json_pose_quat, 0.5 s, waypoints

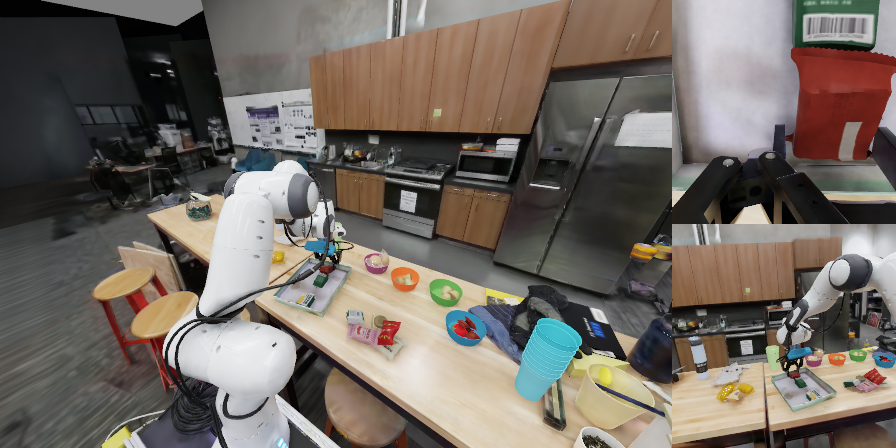R 606 198 29, 0 0 -100, -12 99 0, 60. Camera -127 -335 701, 75 49 -44, 52 -85 -5
{"arm": {"position": [0.606, 0.198, 0.029], "rotation": [0.002, -0.060, 0.998, 0.001], "gripper": 0.060}}

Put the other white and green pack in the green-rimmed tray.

{"arm": {"position": [0.582, 0.174, 0.115], "rotation": [-0.003, -0.077, 0.997, 0.000]}}
